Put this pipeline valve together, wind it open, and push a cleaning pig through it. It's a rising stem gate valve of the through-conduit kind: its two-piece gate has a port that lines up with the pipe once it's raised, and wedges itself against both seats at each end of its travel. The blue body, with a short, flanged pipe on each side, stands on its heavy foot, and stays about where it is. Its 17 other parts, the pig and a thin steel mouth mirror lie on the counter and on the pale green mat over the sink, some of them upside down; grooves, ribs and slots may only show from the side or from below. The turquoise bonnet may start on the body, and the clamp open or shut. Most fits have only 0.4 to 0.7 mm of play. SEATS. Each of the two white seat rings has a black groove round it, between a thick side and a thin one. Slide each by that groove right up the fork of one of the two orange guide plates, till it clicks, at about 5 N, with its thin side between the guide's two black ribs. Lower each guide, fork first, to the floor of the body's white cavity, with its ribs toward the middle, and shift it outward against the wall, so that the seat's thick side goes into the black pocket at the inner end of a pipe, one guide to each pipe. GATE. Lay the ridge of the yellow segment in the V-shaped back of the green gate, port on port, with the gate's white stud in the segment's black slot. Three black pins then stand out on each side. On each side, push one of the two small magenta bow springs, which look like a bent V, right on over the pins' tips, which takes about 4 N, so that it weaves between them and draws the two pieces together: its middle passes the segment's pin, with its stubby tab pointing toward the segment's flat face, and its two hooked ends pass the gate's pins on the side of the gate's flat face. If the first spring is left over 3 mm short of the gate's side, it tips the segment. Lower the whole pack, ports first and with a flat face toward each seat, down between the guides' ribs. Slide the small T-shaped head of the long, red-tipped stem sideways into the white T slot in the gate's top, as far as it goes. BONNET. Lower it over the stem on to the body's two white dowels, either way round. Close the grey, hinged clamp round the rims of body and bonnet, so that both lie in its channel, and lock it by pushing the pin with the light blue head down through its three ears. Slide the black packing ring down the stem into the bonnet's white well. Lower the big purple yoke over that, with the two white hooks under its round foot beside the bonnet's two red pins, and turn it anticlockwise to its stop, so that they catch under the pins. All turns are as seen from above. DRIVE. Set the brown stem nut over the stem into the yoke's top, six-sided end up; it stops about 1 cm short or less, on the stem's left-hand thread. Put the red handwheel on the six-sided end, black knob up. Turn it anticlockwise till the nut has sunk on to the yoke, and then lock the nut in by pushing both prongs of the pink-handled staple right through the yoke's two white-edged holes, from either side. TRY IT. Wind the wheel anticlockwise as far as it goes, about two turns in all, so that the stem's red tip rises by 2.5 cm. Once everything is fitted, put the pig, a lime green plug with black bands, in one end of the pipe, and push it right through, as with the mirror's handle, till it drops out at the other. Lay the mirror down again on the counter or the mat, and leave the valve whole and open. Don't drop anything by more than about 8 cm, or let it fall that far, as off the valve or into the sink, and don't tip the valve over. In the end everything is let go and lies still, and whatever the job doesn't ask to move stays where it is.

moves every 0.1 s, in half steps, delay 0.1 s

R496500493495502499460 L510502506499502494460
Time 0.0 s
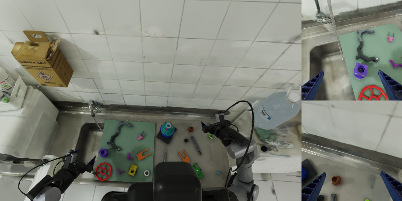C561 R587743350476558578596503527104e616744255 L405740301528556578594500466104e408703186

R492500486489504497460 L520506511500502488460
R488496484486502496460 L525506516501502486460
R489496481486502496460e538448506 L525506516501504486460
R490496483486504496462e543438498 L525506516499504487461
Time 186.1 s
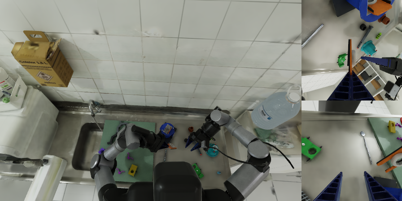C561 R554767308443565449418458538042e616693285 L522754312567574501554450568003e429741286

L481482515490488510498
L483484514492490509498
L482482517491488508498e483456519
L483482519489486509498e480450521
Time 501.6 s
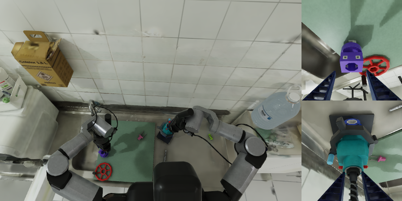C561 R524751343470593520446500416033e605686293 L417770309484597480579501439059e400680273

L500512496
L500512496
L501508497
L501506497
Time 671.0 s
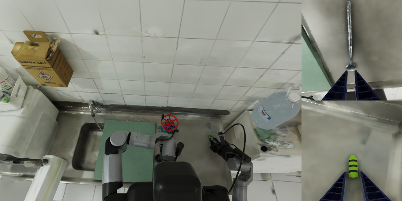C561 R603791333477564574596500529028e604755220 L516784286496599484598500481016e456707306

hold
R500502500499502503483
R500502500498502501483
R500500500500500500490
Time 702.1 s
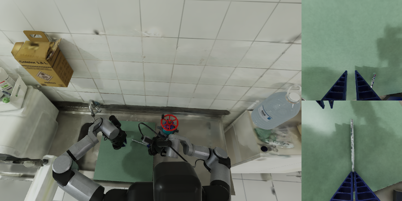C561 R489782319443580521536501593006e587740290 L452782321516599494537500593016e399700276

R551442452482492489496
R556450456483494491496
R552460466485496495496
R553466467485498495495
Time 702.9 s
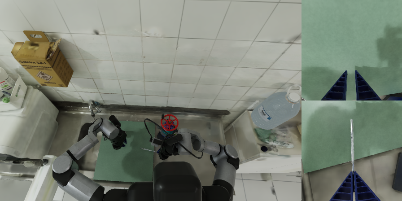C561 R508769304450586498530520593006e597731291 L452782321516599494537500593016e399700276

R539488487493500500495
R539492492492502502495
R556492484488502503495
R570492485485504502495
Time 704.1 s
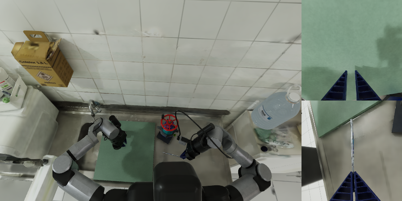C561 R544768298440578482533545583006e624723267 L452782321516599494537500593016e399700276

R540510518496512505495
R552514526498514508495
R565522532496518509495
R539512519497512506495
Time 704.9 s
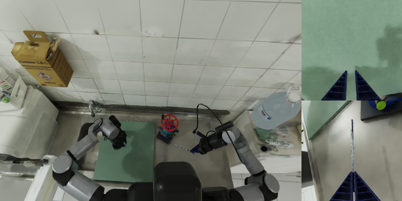C561 R560774309430571491541550576006e628724257 L452782321516599494537500593016e399700276

R515508519500508504495
R511506519502506503495
R508506523502508503495
R506506522504508502495
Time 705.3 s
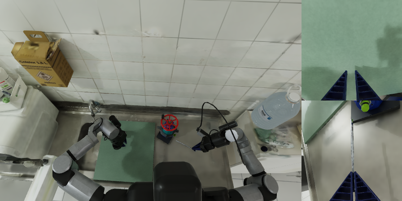C561 R563776313428569496544551574006e628725256 L452782321516599494537500593016e399700276

R506504519
R506504515501504502495
R505504513
R504504511501504502495
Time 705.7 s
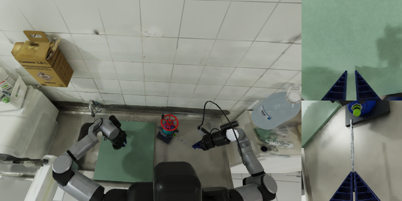C561 R564777316427568498545550574006e627726257 L452782321516599494537500593016e399700276

R504504511
R505504513
R505502509502502499495
R502500503
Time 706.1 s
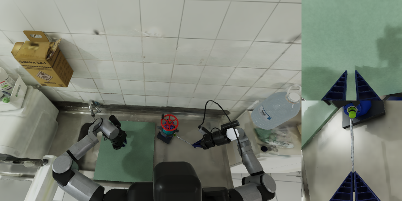C561 R564777318427568500546550573006e627727257 L452782321516599494537500593016e399700276

hold
hold
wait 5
R490504506
R480506509501498502495
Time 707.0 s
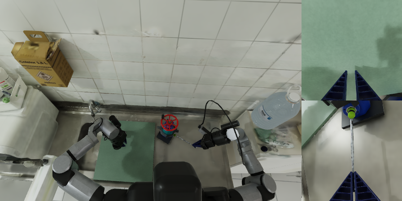C561 R564778319427568501547549573006e626727257 L452782321516599494537500593016e399700276

R482504505
R487504505
R486502508
R485500506
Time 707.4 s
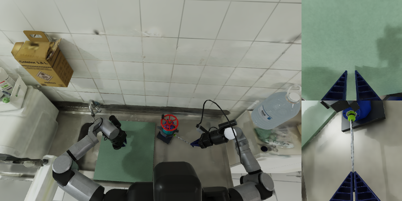C561 R561778320426568500546549574006e625728259 L452782321516599494537500593016e399700276

R490500506
R490502506
R490502506
R489500504
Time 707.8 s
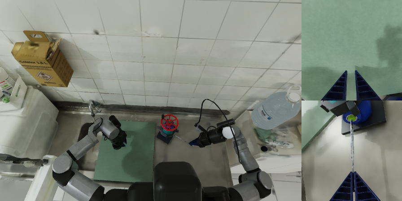C561 R559778321426568500546549574006e624729261 L452782321516599494537500593016e399700276

R490500506
R492500502
hold
hold
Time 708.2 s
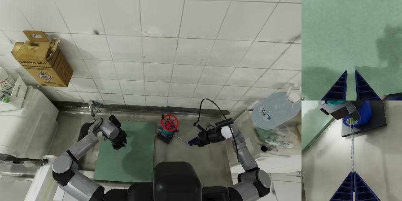C561 R557778322426568500546549574006e624729262 L452782321516599494537500593016e399700276

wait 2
R490502506
R479502512497502499495
R484498512
R487498510
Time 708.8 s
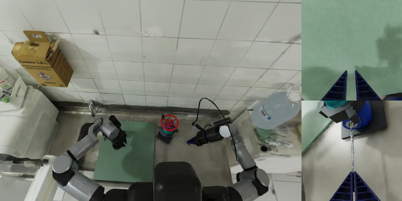C561 R555778324427568500546550573006e622730264 L452782321516599494537500593016e399700276

R487500510
R486500508
R490500506
R490500506
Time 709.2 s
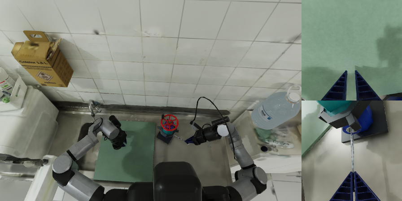C561 R552778325427568500546550573006e621730266 L452782321516599494537500593016e399700276

R491500508
R491498508
R492498507500502500495
R495500503
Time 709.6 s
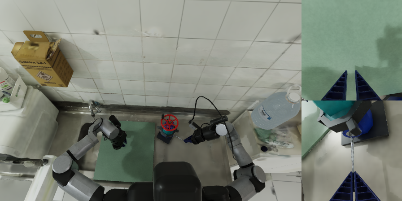C561 R551778327427568501547550573006e620731267 L452782321516599494537500593016e399700276

hold
hold
hold
hold
R484500509
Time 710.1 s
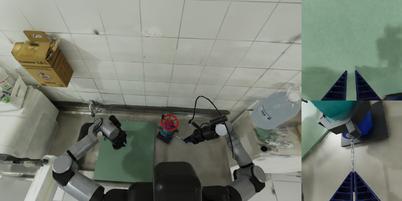C561 R550778327427568501547550573006e620731268 L452782321516599494537500593016e399700276

R470500520
R464498525
R467498523500498500495
R480498514
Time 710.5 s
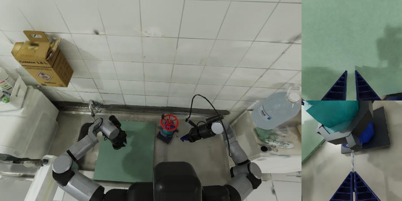C561 R544778331427568500547550573006e617732272 L452782321516599494537500593016e399700276

R484498512
R484500512
R482498513501498502495
R487498510
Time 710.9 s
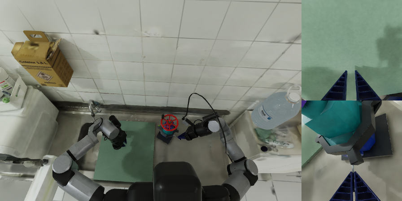C561 R540778333426568500546550573006e614733275 L452782321516599494537500593016e399700276

R492500507
R494500506
R492498507
R491498508
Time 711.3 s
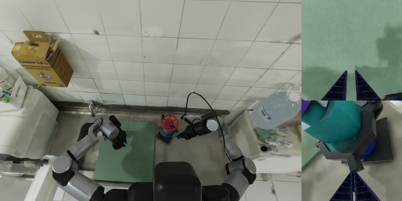C561 R539778334426567500546550573006e613733277 L452782321516599494537500593016e399700276

R491498508
R492500507
R496500505
hold
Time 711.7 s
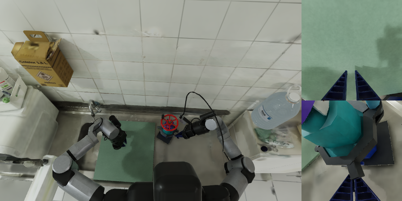C561 R537778335426567500546550573006e612733277 L452782321516599494537500593016e399700276

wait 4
R510500494
R521500488
R536498479
R543498471
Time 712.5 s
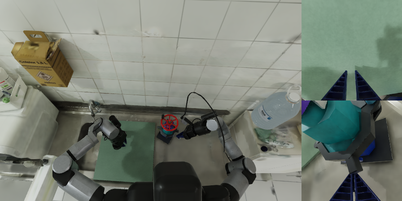C561 R541778333426567500546550573006e614732275 L452782321516599494537500593016e399700276

R554500465
R559500459
R557500463
R554500462502498499495
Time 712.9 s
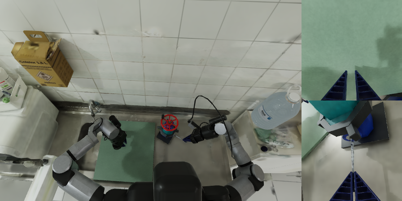C561 R552778326426568500546550573006e621730266 L452782321516599494537500593016e399700276

R558500460
R558502460
R525502463511490496495
R492502463523478492495
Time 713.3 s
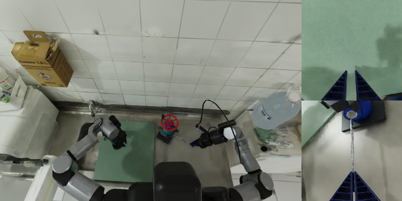C561 R562779318427569500544546577006e626728258 L452782321516599494537500593016e399700276

R463500468529474490495
R449500472526474490495
R436498477527474491495e489520502
R430500483526476492495e485526511
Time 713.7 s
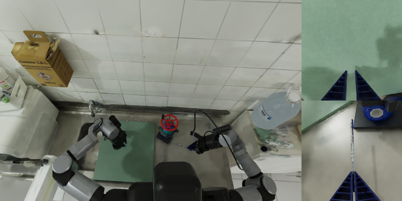C561 R552779313433574502531526591006e626729255 L452782321516599494537500593016e399700276

R449498488516484496495
R457506490514486497495
R458514494518484495495
R456512491516484496495
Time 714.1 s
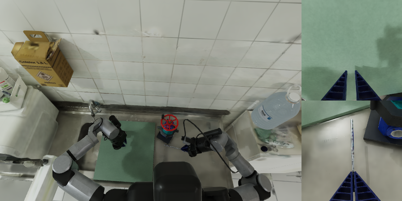C561 R542781311436576504521513597006e624732257 L452782321516599494537500593016e399700276

R470506492510490497495
R479510491508492498495
R484514496508492498495
R484514493505492497495
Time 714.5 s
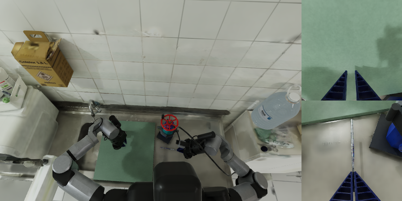C561 R537783311437577505515506599006e622735259 L452782321516599494537500593016e399700276

R486510496505494497495
R489508497506494499495
R491508496504496500495
R493508495503496498495
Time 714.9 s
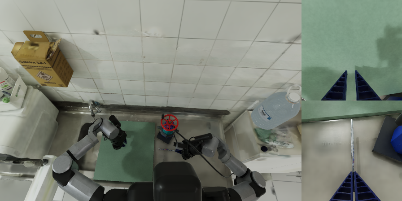C561 R535785310438578506512501599006e621736259 L452782321516599494537500593016e399700276

R493508495503496498495
R491506496504496500495
R494504497
R498502497
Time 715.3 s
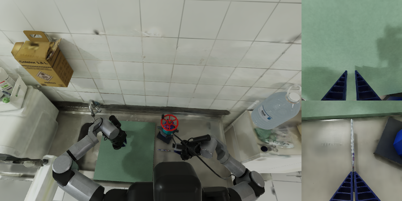C561 R534786310438578507510499600006e620737259 L452782321516599494537500593016e399700276

hold
hold
R501508497
R501516497497500499495
R501518497
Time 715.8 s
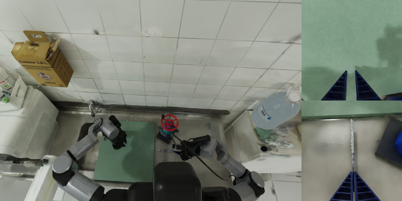C561 R534788309438578506510500600006e620737259 L452782321516599494537500593016e399700276

R503510501
R503508501
R500510500500502500495
R499510498
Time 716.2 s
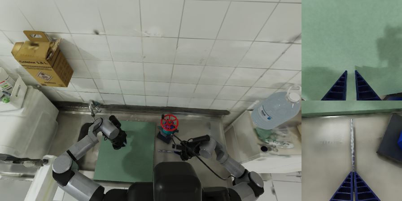C561 R534790310439579507510500599006e620738258 L452782321516599494537500593016e399700276

R501510497
R502510499
R500508500
hold
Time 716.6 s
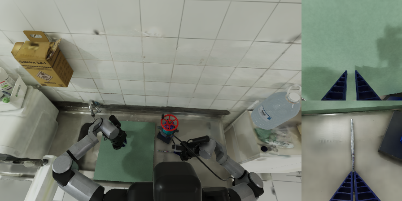C561 R534792309439579507510500599006e619739258 L452782321516599494537500593016e399700276

hold
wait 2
R502500499500502500514
R502500499500502500512
R502500499500500500508
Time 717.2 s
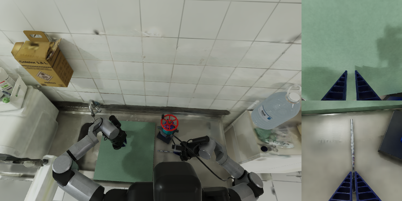C561 R534792309438579507511500599016e620739257 L452782321516599494537500593016e399700276

hold
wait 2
R507488500
R516478500
R524466498
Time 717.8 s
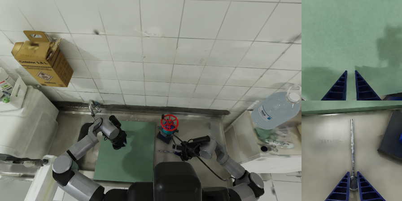C561 R536790310438578507511500599016e621737257 L452782321516599494537500593016e399700276

R528458496
R527440498
R522424499
R520416502
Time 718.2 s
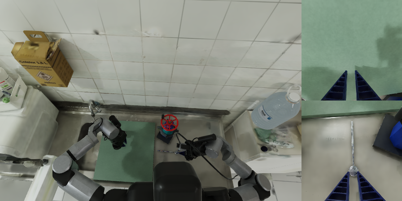C561 R541778308438578506511501599016e625730257 L452782321516599494537500593016e399700276

R522416501
R513452502
R504486502
hold
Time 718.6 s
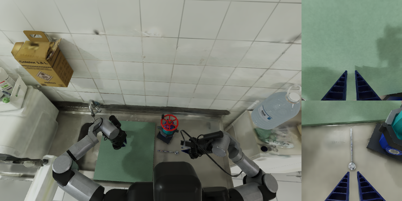C561 R543767309438578507511500599016e627724258 L452782321516599494537500593016e399700276

hold
hold
hold
hold
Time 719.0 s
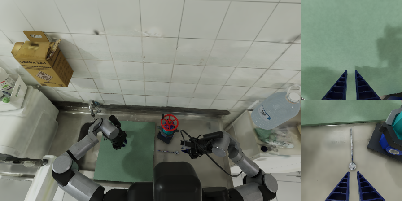C561 R543767309438579507511500599016e627724258 L452782321516599494537500593016e399700276

hold
hold
hold
hold
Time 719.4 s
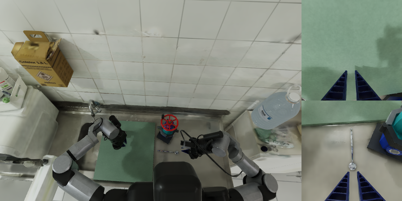C561 R543767309438579507511500599016e627724258 L452782321516599494537500593016e399700276

hold
hold
hold
hold
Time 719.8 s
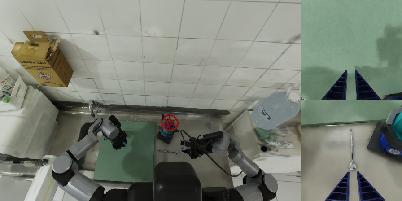C561 R543767309438579507511500599016e627724258 L452782321516599494537500593017e399700276

done
